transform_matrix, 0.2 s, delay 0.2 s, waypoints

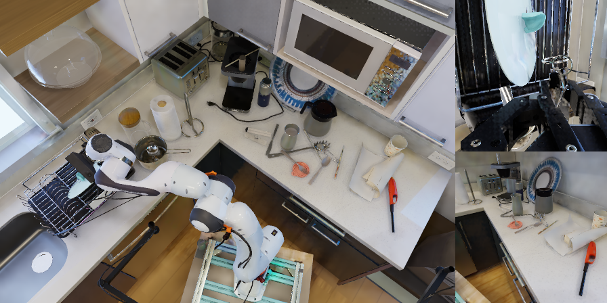R 804 -199 295, 52 -15 -84, 76 -37 54, 26. Camera 56 276 1502, 13 -48 -87, -97 -25 0
matrix: 0.392 0.756 0.524 0.804 0.916 -0.371 -0.151 -0.199 0.080 0.540 -0.838 0.295; gripper: 0.026

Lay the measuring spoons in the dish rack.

matrix: 0.296 0.700 0.650 0.891 0.950 -0.285 -0.126 -0.157 0.097 0.655 -0.750 0.265; gripper: 0.000
